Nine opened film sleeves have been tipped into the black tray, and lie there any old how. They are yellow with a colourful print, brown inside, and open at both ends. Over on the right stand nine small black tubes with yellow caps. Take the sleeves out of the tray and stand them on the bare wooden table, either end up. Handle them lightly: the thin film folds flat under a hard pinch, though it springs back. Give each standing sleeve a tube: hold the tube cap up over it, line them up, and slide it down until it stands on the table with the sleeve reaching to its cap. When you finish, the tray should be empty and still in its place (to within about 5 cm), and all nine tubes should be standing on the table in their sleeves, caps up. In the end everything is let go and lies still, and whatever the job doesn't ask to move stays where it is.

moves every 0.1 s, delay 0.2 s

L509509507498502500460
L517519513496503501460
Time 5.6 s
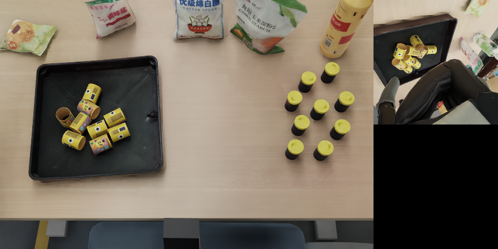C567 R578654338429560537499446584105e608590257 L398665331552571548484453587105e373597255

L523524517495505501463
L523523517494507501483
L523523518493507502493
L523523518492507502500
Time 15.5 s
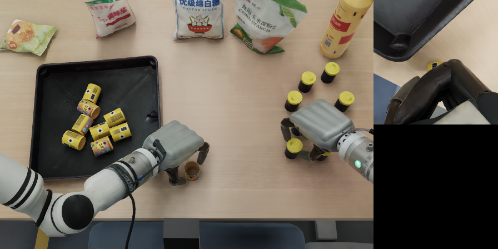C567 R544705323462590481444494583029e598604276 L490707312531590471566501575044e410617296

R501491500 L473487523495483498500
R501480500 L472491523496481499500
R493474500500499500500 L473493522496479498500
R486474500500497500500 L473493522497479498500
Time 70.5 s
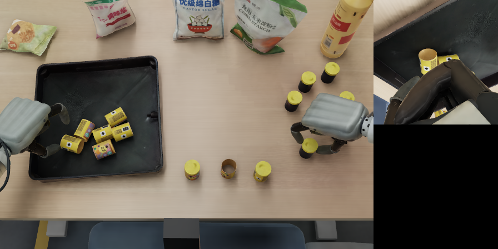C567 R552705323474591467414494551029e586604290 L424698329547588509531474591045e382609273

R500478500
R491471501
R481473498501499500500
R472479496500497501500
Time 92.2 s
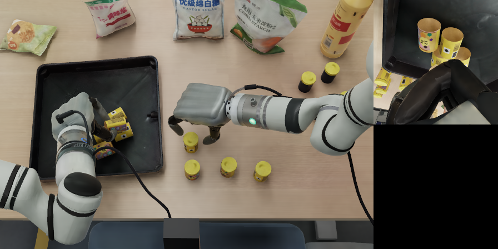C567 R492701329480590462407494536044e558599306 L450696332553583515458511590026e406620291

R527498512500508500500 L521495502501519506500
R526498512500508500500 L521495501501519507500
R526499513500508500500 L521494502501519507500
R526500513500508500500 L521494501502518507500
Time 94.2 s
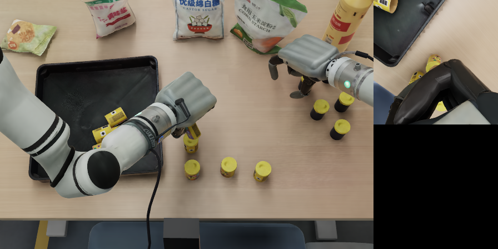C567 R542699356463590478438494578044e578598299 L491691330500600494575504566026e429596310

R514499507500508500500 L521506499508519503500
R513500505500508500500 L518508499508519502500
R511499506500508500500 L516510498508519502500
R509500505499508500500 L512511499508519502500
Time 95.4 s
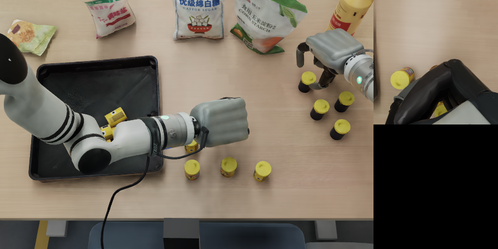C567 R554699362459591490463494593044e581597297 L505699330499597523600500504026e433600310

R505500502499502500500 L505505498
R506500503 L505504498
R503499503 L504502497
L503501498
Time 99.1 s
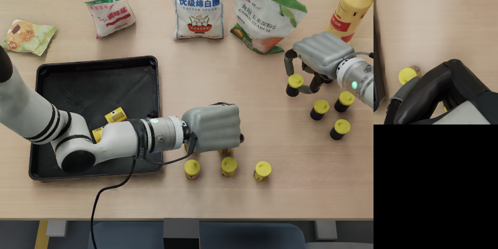C567 R545693354460591484452494588029e582590297 L501698328501597526600500497044e429599310

R485496491501493500500 L481499508500496503500
R485497490501493500500 L481499509499493505500
R484497490500493500500 L483500507497488506500
R483497490500493500500 L484499507497483507500
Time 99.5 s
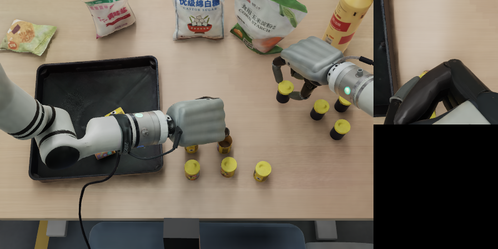C567 R539692349462591481444494583029e582589298 L494697330498597525600502501044e425597310

R484496490500493500500 L486499504496481505500
R485496489500493500500 L487499503496481504500
R485496490501493500500 L486499505497480503500
R485497490501493500500 L488499503497480502500
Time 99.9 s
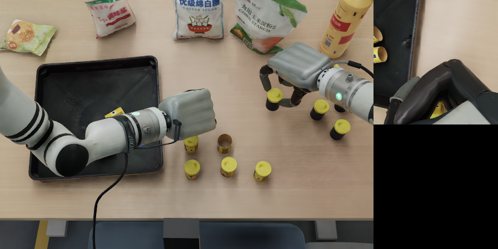C567 R532691344464590477436495576029e581588299 L485698334481597518595513528044e426594310

R484497490500493501500 L488500504497480502500
R484497490500493501500 L488500504497481501500
R486497491500493500500 L488499505498481501500
R487498492500493500500 L487500505498480501500
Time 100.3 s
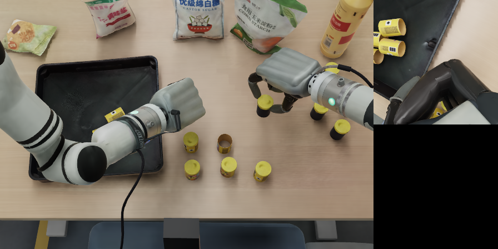C567 R528690341466590474430494571029e580587299 L480698336475596509585517551044e430595311

R489498493500493500500 L488500505498480501500
R490498493500493500500 L487500506498480501500
R491498494501493500500 L487499507499480500500
R491499495501493500500 L486499507499480500500
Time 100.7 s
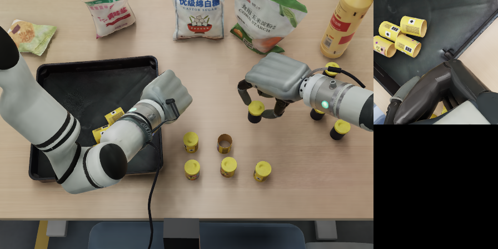C567 R523689337469590471423494564029e578586300 L472698338472596496563522574044e433596311

R492499495500493500500 L486500506499480500500
R492498496500493500500 L487500507499480500500
R494499497501493500500 L487500507499480500500
R494499497501493500500 L486499508500480500500
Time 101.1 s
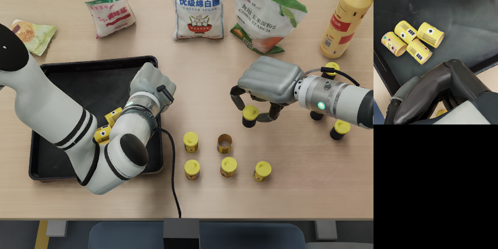C567 R520689335472590468418494557029e576586301 L466698340474596486539523589044e436598310

R494499497500493500500 L487499507500480500500
R494499497500492500500 L488500506500480499500
R495499497501492500500 L491500505500480499500
R495499497501493500500 L492500505499479500500
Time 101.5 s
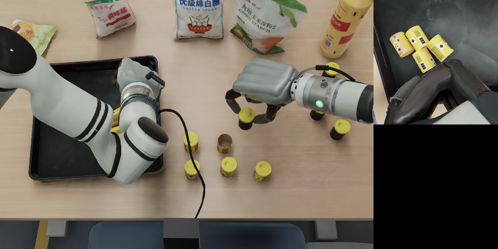C567 R518689334475590465413494549029e574586302 L459698342479595479513524596044e438600309

R494499497500493500500 L494500504499479500500
R494499497500493500500 L495500504500479499500
R495500497501494500500 L494500503500480499500
R495500497501495500500 L494500504500480500500
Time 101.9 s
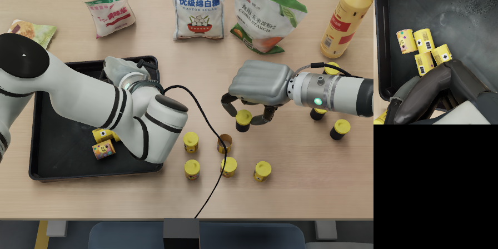C567 R516689332478590463409494541029e572586303 L456698344487595472483525595044e442603308

R495501497500497500500 L494500504500480500500
R496501498 L496500503500481499500
R497501499 L497500502500488500500
R499502500 L497500502500492500500
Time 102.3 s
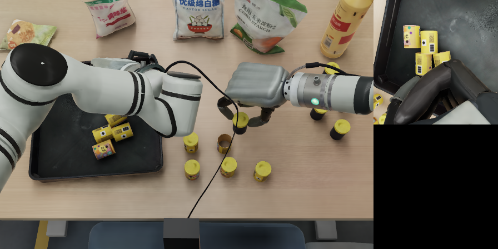C567 R515690331479590463407494537029e571587304 L453698345495595469458526587044e447605307

R499503500 L496500501500493500500
R499502500 L497500502501495500500
hold
hold
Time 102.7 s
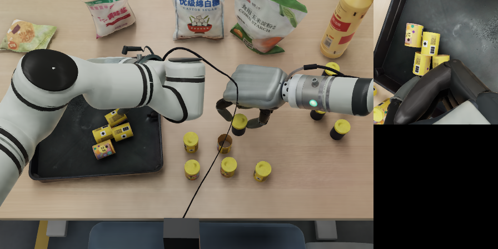C567 R515691331480591463407494536029e571587304 L451698346498595470450525583044e449606306

hold
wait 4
R493501496 L499506502
R487501492500500501500 L498513504
R484502489499500503500 L499515502
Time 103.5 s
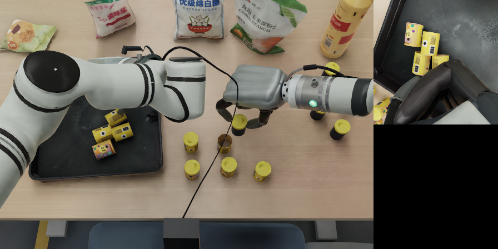C567 R514691331480591463407494536029e571588304 L451699346498595470449525582044e450607305

R485503491500500503500 L499513500
R491503494 L500508500
R495505496 L500507499
R499508499500501501500 L500508499
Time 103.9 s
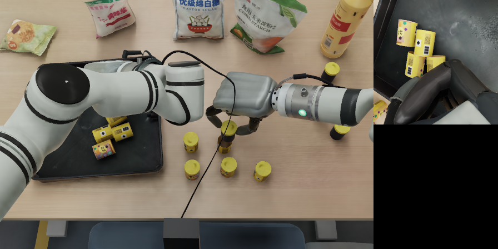C567 R509692327477590463407491536029e571590304 L451704347499595470449525582044e452610303

R499507499 L501509499
R500504499 L501508499
R500502500 L501506499
R500503500 L501506499
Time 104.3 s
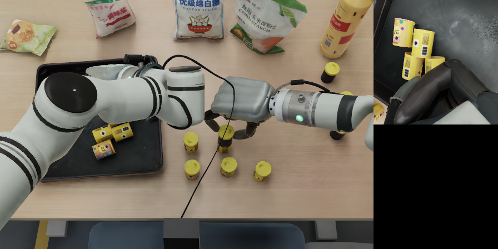C567 R508694327476590463408490537029e571593303 L451707346499595470449525582044e454612301

R500504500 L501507499e506500498
R500505499 L500506499499501500478e505499499
R500505499 L500503501500501500478
R500503499 L499500502500501500490
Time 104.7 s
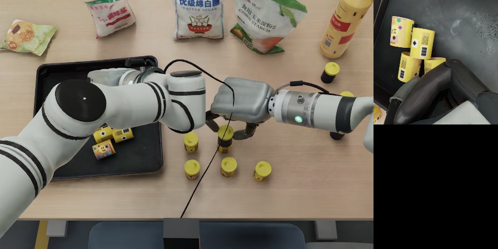C567 R508695327476590464408490537029e570594303 L452710345499595469449526582039e455613300

hold
hold
hold
hold
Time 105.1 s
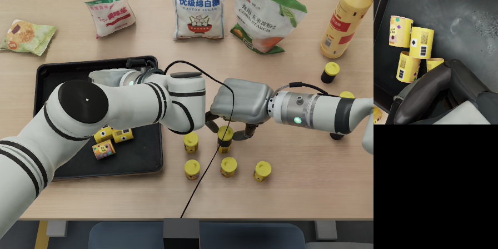C567 R508696327476590464408490537029e570596303 L452710346498595469450526583026e455613300

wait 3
R500506499 L500490501
R500511499 L499479502
R500515498 L504474502503502497500
R500516499 L511476499506506494500
R500514499 L518482494507511492500
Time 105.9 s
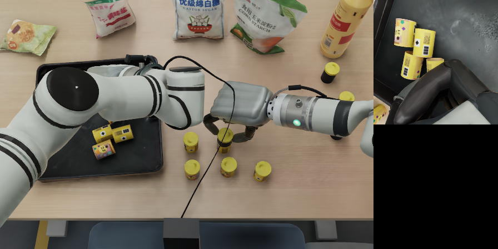C567 R508700327476590464408490537029e569599303 L453704346500596471451525583026e451608304

R500512499 L521486493508513490500
R500508500500499500527 L524490491507515488500
R500505499500499500527 L524492491507515488500
R500502500500500500514 L524495490506514488500
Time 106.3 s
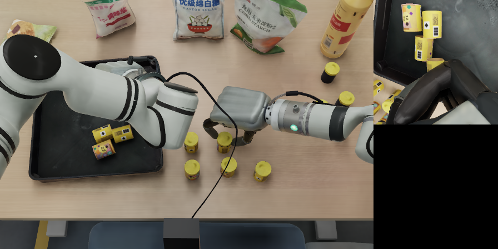C567 R508705327476590463407490537033e568603302 L462698344511598481470521593026e442602309

R500501499500500500505 L525496490505514487500
R501500500 L525496490504515486500
R501499500 L525496490504515486500
R505491500500501500500 L525497490503514486500
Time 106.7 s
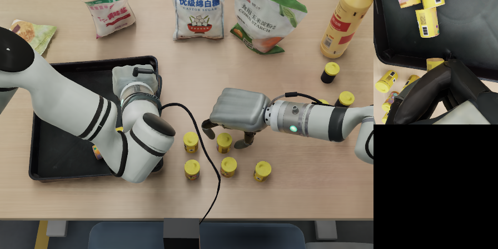C567 R508705327476590463407490536044e569603302 L473696341526596486493516598026e435600309

R510483501 L525497490502514486500
R521485504500505500500 L525496490501514486500
R530491505500508499500 L524497490500514486500
R536497503500511499500 L525497491499515486500
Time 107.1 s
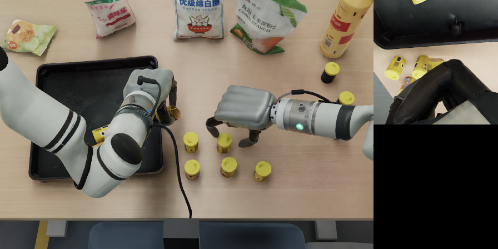C567 R511701327475590464408490538044e571601301 L482694338540590484513512598026e428601309

R536498504500511500500 L524497491499515486500
R535499502499511500500 L524497493499514486500
R536500503500511499500 L523498492497514487500
R536500503500511499500 L523498493496514488500
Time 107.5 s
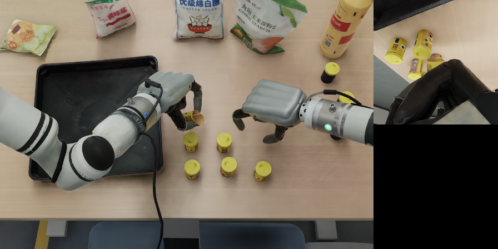C567 R525700329471590467414491550044e578598298 L494692334554580473536507593026e419602307

R536500503500511500500 L524497494497514487500
R535499503500511500500 L524498494496515488500
R536500504500511499500 L524501491495515489500
R536499504499512500500 L524503493497511493500
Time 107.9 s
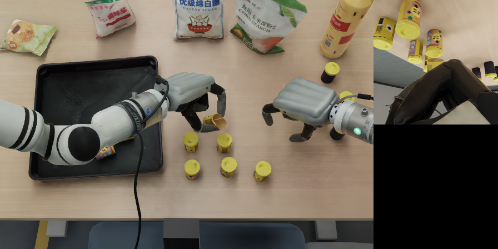C567 R540700330467590472423491564044e585597293 L506690330562564455557502582026e413607303

R536499504499512500500 L524507493498506496500
R532500504500511499500 L528505491499503498500
R528500503500511499500 L529506491
R523499502500511499500 L526507491
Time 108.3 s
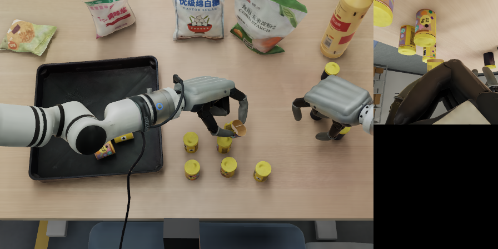C567 R554700332463590477434492575044e590597289 L515692328561558447566500575026e415615300

R520499502500511500500 L521509492
R515500502500511500500 L515509495
R514500502500511500500 L513508497
R511499501499511500500 L510508498
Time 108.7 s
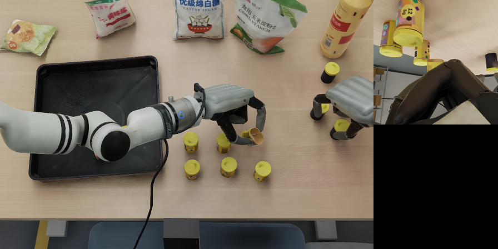C567 R562700333461591483446493584044e593596286 L522696325561558446566501575026e421619299

R511499501499511500500 L509507497
R505499501500507500500e505499493 L506504497
R506500501500506500500 L506503497e510499502
R506500501500508500500 L506504498e511499503
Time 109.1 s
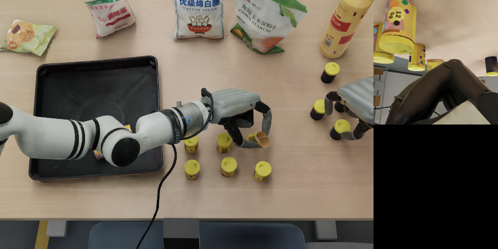C567 R566699333460591488457493590044e595596283 L525699324561558446566501575026e425621298

R507500501499508500500 L506504498
R506499501499505501500 L506504498
R508499501500503500500 L506504498
R507500501500503500500 L506504498
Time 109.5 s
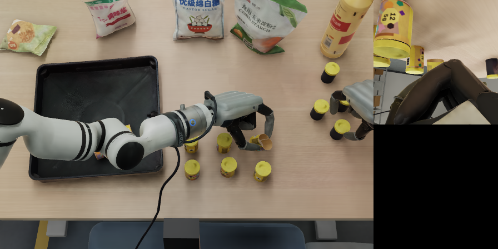C567 R568699333458590490465494594044e596596282 L526701324562557446566501576026e428621299

R504499501 L505502498
R502499501 L503500498
L502499499
L502499499
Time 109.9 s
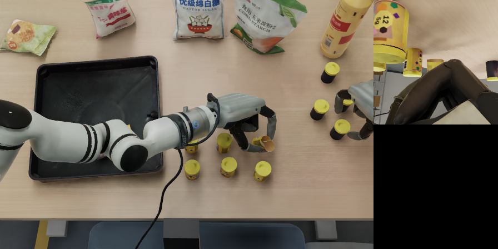C567 R569699333458590491468494594044e597596281 L527702324561558446566501575026e430622298

L502499499
L502499499
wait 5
R500508500 L500507500
R500515500 L499514500
R498516499 L498516500
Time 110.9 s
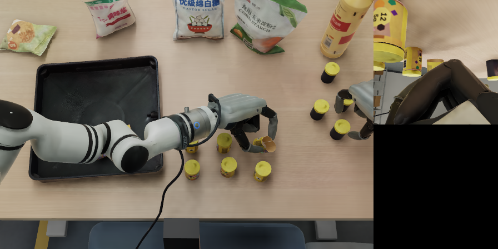C567 R570700334458591492468494595044e596597281 L528702324562557446566500576026e431623298

R498512499 L499513500
R499506500500500500474 L497508503
R500503500500500500474 L494506504
R500502500500500500487 L493504507
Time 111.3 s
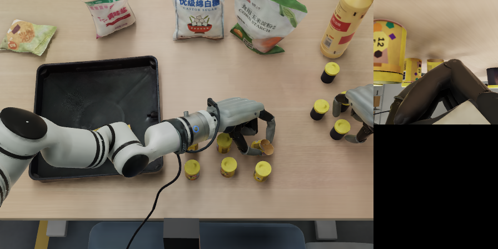C567 R570705334458590492468494595041e595601281 L527707324562557446566500575026e434625296

L493505506
L495504504501501500525
L498503501501501500525
R500495500500500500507 L500501500500500500515
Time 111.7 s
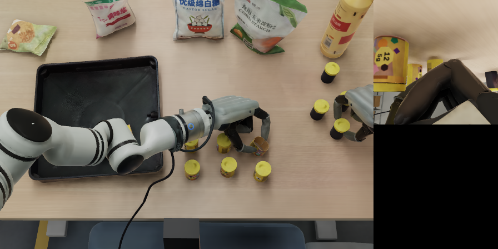C567 R570705334458590492468493595029e596601281 L525709326562557446566500575033e435625296

R500489500 L500500499500500500505
R499482500
R498479502 L499499501
R492480501500497500500 L498489502
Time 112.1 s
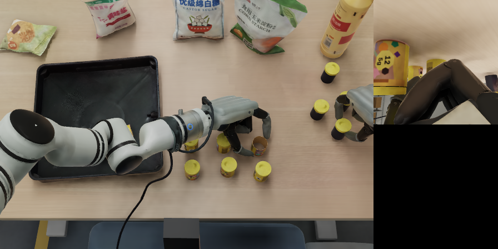C567 R570702333458590492468494595029e596598281 L525709326561557446566500575044e435625296

R487483500500494500500 L497478502e484482514
R482487498500492500500 L486477505502498505500e473478515
R481490497500491500500 L474483507505499510500
R480492496500490500500 L469487507504497511500
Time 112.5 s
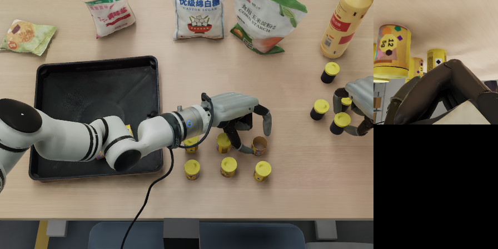C567 R565695333459590489463494593029e596591283 L523704327559562448567499575044e430620300

R480494496500489500500 L467492509506497513500
R479495496500489500500 L467495508507497514500
R479495496500490499500 L467495509508498515500
R479496496500490500500 L467496509508497515500
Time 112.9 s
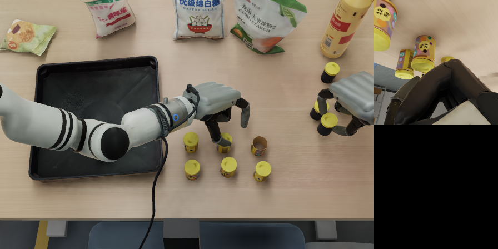C567 R557692331460590483450494586029e595589285 L509701330547577456563505577044e424609305

R479496496500490500500 L467496510508497515500
R481497497500489500500 L468497509508497515500
R481497496500489500500 L468497510508497515500
R484498497501490499500 L468497509507496515500
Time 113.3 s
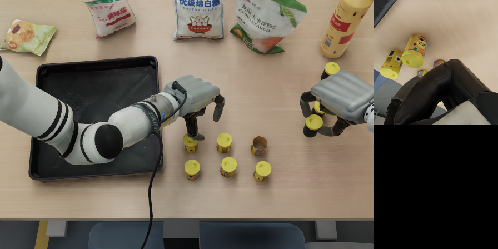C567 R549691329463590478439494579029e593587288 L496700333530589467558510581044e428598310

R485498497500490500500 L467497509507495516500
R487499497500489500500 L467497509506494516500
R489499498500489499500 L468498508505494515500
R489499497500490500500 L468498508505493515500
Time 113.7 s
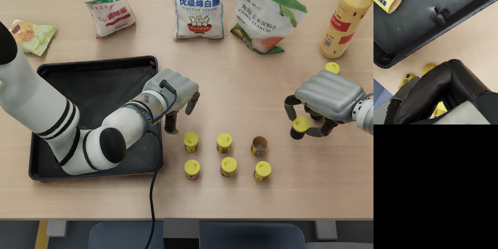C567 R544690328466590474430494571029e591586290 L484699336514596476551514585044e434593311

R490499499500490500500 L469498508505493515500
R491499498500489500500 L473499506503492515500
R492499499501489500500 L476499506502490514500
R493499498501489500500 L483499505502489512500
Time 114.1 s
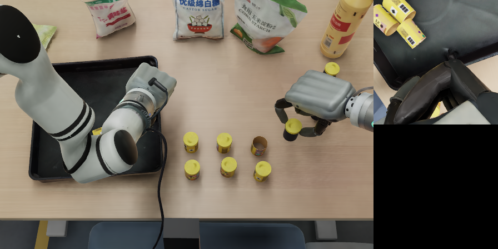C567 R540689328470590469421494561029e588586293 L470699339495598482537519591044e442591311

R493499498500489500500 L486499504501488512500
R493499499500489499500 L489500503500487511500
R493500498501489499500 L492499504500486509500
R493500498501491500500 L493500503500485507500
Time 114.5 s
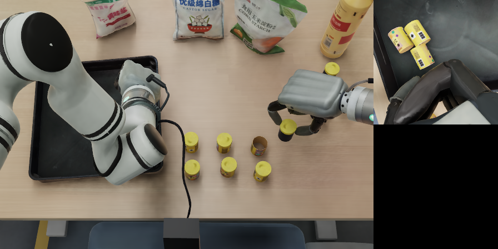C567 R538689327475590465412494547029e584586296 L461699342478595480515523596044e451592309

R493500498500492500500 L494500502500484506500
R494501499500494500500 L494500501499485505500
R495501499500496500500 L495500502499486503500
R496501498 L496500502500489502500
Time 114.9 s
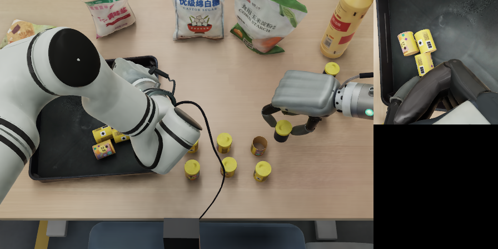C567 R535689327479591464408494538029e582587298 L458698342474593474491525596044e457595307

R497502499 L496500501500492502500
R498504499 L495501500499494501500
R500504500 L495500501499496501500
R501502500 L496500500
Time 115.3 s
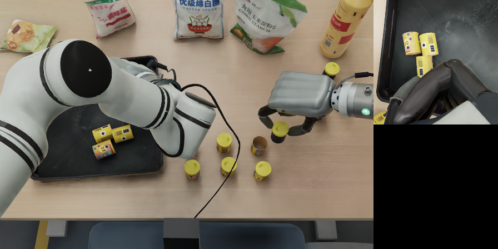C567 R534690326480591463407494536029e581588298 L456698343475592470480525595044e459598305

L499501498
L499501498
L499501498
hold
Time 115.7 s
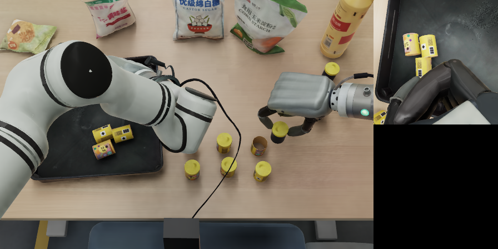C567 R534691327480591463407494536029e581589298 L455698343475592469477525594044e459598305

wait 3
R492501499 L499504491
R484502498500500501500 L499508483
R479502498501500503500 L499511482499500501500
R481503499501500504500 L498511486
R488506499500500503500 L498510491500499502500
R495508500 L499510494
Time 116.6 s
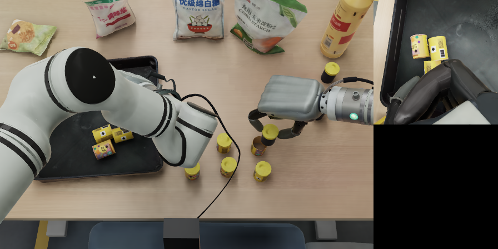C567 R528692325477590463407491536029e580591299 L455702337475592468476526594044e459601304

R498506501 L500509497
R498504500 L500509498
R499501501 L500506500
R500502501 L501505500
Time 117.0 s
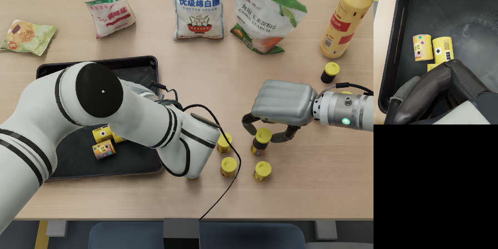C567 R527694325477590463407490536029e579594299 L454705335474591468475526593044e461604302

R500503502 L501506500
R499502501 L500506500
R499503500 L500506499
R499504501 L500506500
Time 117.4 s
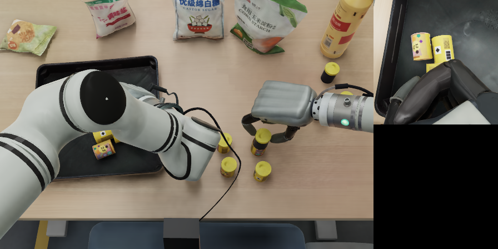C567 R527695325476590463407490536029e579595298 L455707335474591468475526593044e461606301

R500503501 L501506500500500501478
L500504501500500501478
L501502500500500500490
L502502499
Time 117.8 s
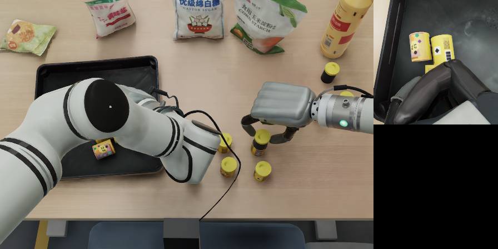C567 R527697325476590463407490536029e579596298 L454709335473591468474525593026e462608300

L502502499
L502502499
L503502499
L502502499
L502501498
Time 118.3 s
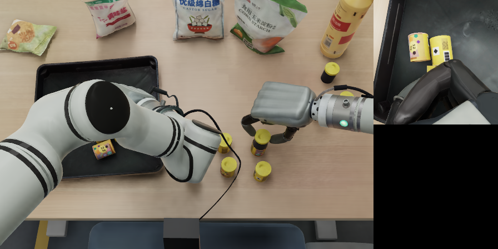C567 R527697325476590463407490536029e579596298 L454709335472591468474525593026e462609300

L502501499
hold
hold
hold
